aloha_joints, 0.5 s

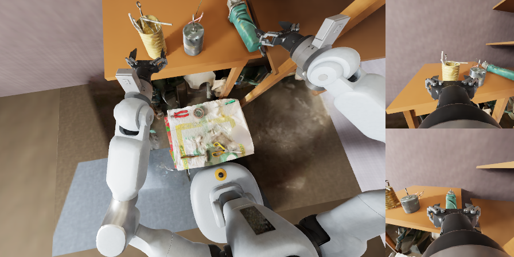R joints 71 56 -100 72 135 -20 23, 801 -232 626, 94 8 -33, 8 -100 0, 101. L joints -42 -46 57 -68 -99 30 -11, 829 231 611, 94 -26 -21, -27 -96 1, 101. Camera 398 174 1022, 20 -5 -98, -26 -97 0
[-0.730, -0.808, 0.988, -1.179, -1.722, 0.515, -0.187, 1.00, 1.236, 0.982, -1.752, 1.264, 2.348, -0.354, 0.395, 0.99]

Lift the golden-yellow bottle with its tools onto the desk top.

[-0.761, -0.741, 1.015, -1.276, -1.755, 0.516, -0.223, 1.00, 1.236, 0.982, -1.752, 1.264, 2.348, -0.354, 0.395, 1.00]
